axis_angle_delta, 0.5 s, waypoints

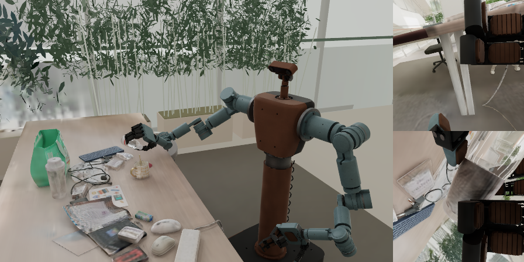R 599 -587 164, 69 -42 -59, -60 13 -79, 50, tips -68 -70 109, -84 -133 118, -60 -143 115, -14 -82 62, 5 -92 53. L 364 363 -104, 82 33 -47, 33 -94 -9, 147, tips -81 47 121, -118 210 87, -92 222 82, -12 82 61, 8 92 53. Base. Camera 1379 1143 927, -55 -76 -34, -81 59 0

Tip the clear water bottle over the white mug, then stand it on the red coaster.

right position: -1.5 -0.2 1.5; rotation: 1.00 -0.02 0.10 23.9; gripper: 2.9; thumb: 0.0 0.0 0.0; ring: 0.0 0.0 0.0; little: 0.0 0.0 0.0
left position: 0.0 0.0 0.0; ring: 0.0 0.0 0.0
base: 0.0 0.0 0.0
